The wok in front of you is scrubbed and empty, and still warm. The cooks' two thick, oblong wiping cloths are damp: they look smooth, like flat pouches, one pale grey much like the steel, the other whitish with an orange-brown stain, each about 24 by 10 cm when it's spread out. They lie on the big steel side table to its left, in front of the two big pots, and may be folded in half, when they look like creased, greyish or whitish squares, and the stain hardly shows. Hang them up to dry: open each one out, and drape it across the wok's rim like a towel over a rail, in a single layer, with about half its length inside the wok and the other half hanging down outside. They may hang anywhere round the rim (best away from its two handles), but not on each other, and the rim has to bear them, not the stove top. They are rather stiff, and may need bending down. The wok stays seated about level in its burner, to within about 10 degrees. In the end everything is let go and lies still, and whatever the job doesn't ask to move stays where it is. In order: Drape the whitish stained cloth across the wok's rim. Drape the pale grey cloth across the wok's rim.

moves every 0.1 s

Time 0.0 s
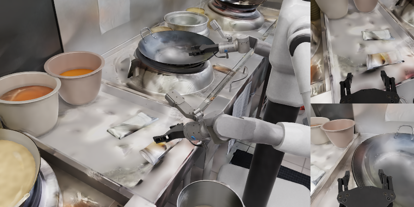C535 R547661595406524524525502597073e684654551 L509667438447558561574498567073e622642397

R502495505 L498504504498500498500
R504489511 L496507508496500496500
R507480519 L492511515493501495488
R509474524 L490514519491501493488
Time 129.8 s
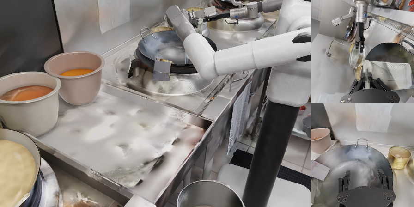C535 R571638658406524524525502597070e699589608 L557623603545530584526586455009e551617471

L501525496
L501529493500501500493
L500526493
L501522488499501501493
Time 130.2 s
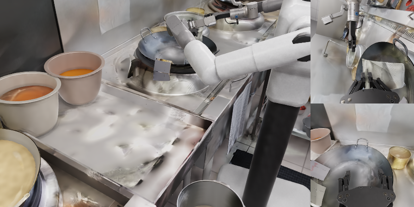C535 R571638658406524524525502597070e699589608 L557633601546531583525586455009e552621468

L504524481
L506527474499502501493
L508523471500503501493
L504513482
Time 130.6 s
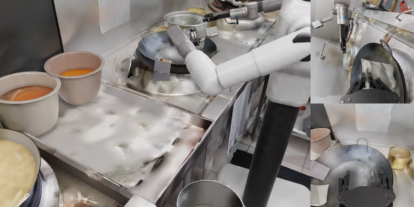C535 R571638658406524524525502597070e699589608 L560642591548532582522586454009e552626458

L505514482499501501493
L507517475500502502493
L504515481
L505515481499501500493
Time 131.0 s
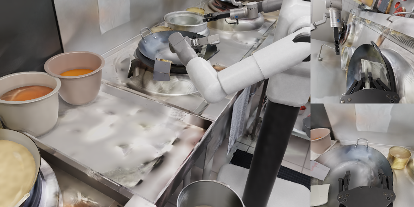C535 R571638658406524524525502597070e699589608 L562647584549533581519586453009e552628452

L508517476500502501493
L504515482
L504515484499502501493
L506518479499502502493
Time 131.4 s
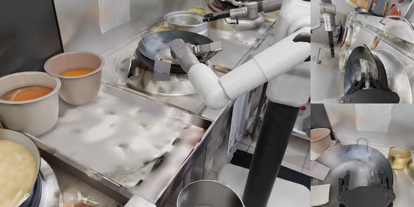C535 R571638658406524524525502597070e699589608 L564653576551534579516586452009e553630446

L505524478499502502493
L505524481499502503493
L503515489
L503513492500501501493
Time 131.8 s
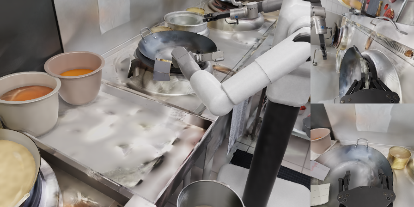C535 R571638658406524524525502597070e699589608 L566660570551537578512587452009e555632440

L502515493500501502493
L501517492
L500510495e505506498
L500509496499501501493e505506500
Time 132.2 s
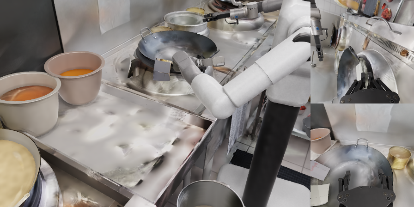C535 R571638658406524524525502597070e699589608 L566665568551538577510587451009e556634439

L500509498
L500508498
L500507498
L500506498500500501493
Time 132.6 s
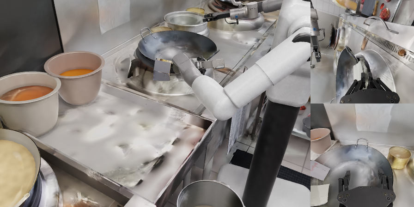C535 R571638658406524524525502597070e699589608 L566668567551539577508587451009e557635439

L499505498
L500505498
L500506498
L500506497
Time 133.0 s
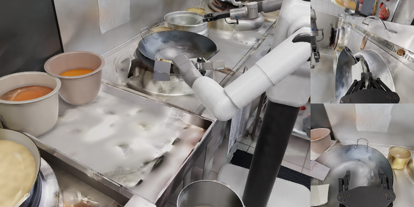C535 R571638658406524524525502597070e699589608 L567669567551539577508587451009e558636439

L499504498
L499503498
L499502499
L499502499
L499502499
L499502499
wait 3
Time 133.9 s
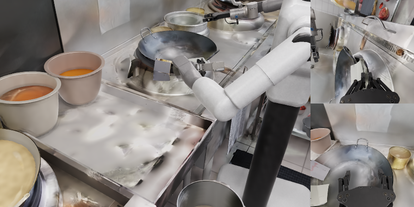C535 R571638658406524524525502597070e699589608 L566670566551539577508587451009e558636439

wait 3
L500503500501500501493
L500506501501500502493
L500512501502500502493
L501516503504500503493
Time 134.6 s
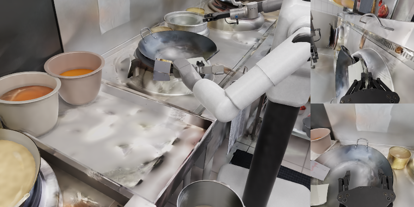C535 R571638658406524524525502597070e699589608 L566674566550539578504588453009e559637439

L501519504504500502493
L501519505504500502493
L499519508504499503493
L499519510505499503493
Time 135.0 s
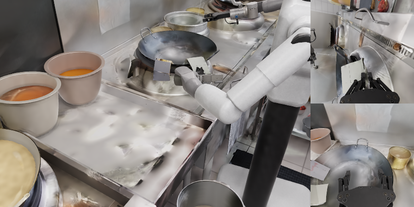C535 R571638658406524524525502597070e699589608 L565682569547536580500591459008e562641442

L499516511505499502493
L498514510503499501493
L499509508502499501493
L499507507502499501493
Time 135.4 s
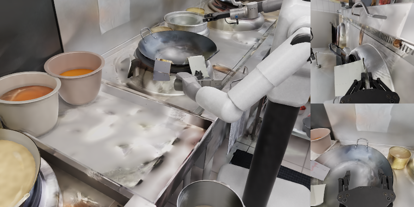C535 R571638658406524524525502597070e699589608 L564688572545534582498593463008e564643445

L500506507502499501493
L500506507
L500504506502500501493
L500503505
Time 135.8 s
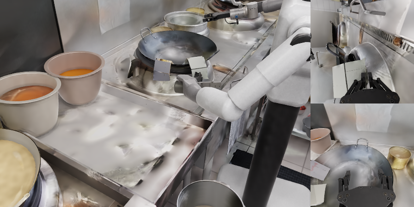C535 R571638658406524524525502597070e699589608 L564690574544533583497594465008e565643448

L500502504
L500501504501499500493
L500501505
L501502505501500501493
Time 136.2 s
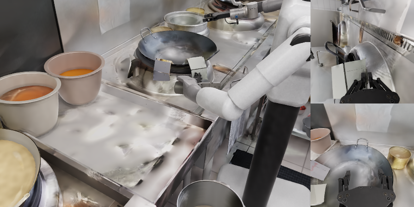C535 R571638658406524524525502597070e699589608 L563691575543532584496594466008e565644449

L501501504
L500499502
L500498502
L500498502
L500498502
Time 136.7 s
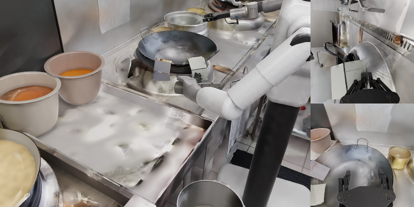C535 R571638658406524524525502597070e699589608 L564692576543532584496594466008e565644450

hold
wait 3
L500501501501500500493
L499503502503500501493
L499506505505499502493
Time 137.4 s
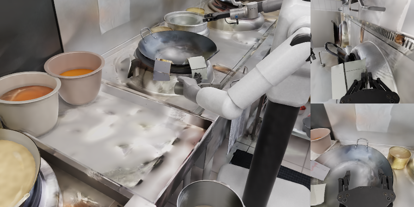C535 R571638658406524524525502597070e699589608 L563692577543530585494595470008e566644451

L499508506505499502493
L500507504503500500493
L500506503503500500493
L499504504504500501493
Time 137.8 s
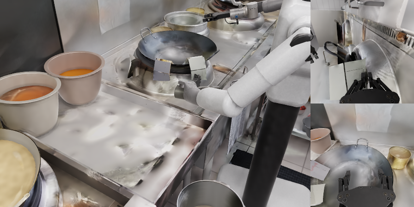C535 R571638658406524524525502597070e699589608 L563694579542525587493597476008e566644454

L499505504503500501493
L499505503503500501493
L499503502
L499504502501500501493
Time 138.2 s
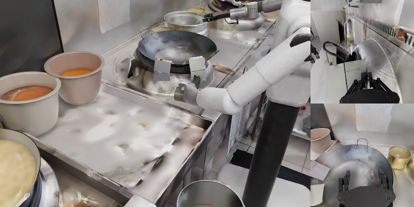C535 R571638658406524524525502597070e699589608 L562695580542522588492597479008e567644457

L499503503502499502493
L500502502
hold
hold
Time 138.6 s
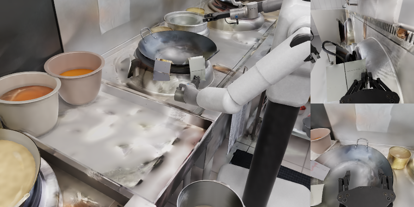C535 R571638658406524524525502597070e699589608 L562696581540522589491598480008e567644458

hold
hold
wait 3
L500500500500501500506
hold
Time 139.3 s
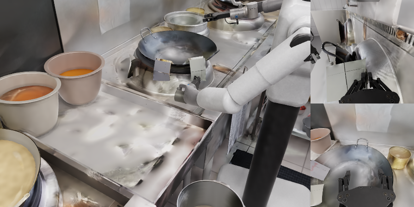C535 R571638658406524524525502597070e699589608 L562696580541522589491598480008e567644458

hold
hold
hold
L500499500501500500514
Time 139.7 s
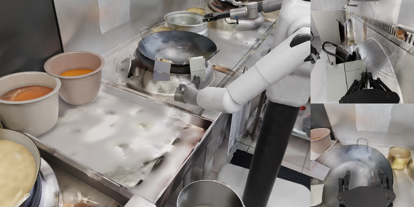C535 R571638658406524524525502597070e699589608 L562696581541521589491598481010e567644458

hold
L500501500500500500496
L500501500500500500490
L500500500500500500495
